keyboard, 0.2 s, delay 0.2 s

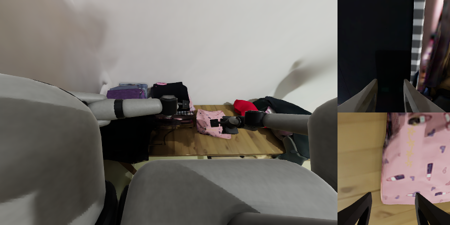R 349 509 348, 2 96 28, 8 -28 96, 48. L 0 402 440, 0 79 62, 0 62 -79, 29. Base. Camera 624, 0 71 70, 100 0 0

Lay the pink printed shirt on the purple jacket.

L> d3 r2 s2
